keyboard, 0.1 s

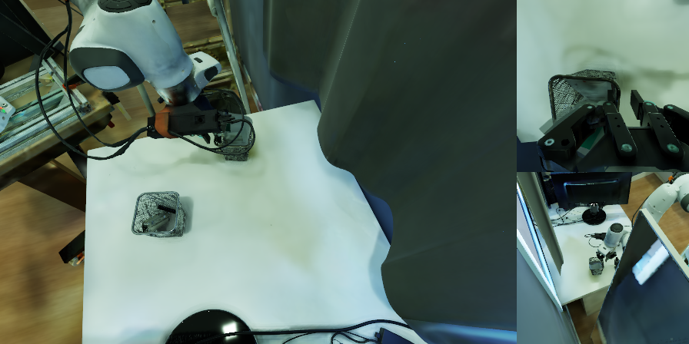R -115 521 362, 21 98 0, -98 21 1, 27. Camera 628, 1 89 45, 100 -1 0

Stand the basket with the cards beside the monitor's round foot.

> s1 x27
